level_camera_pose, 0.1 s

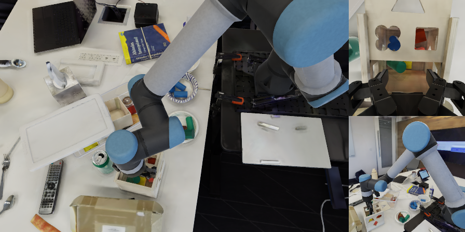R -121 827 198, 1 100 1, 98 -1 -19, 65. Camera 964, 0 89 45, 100 0 0
R470707300501600501598499481065

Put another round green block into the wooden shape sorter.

R469701299501600500599499485050
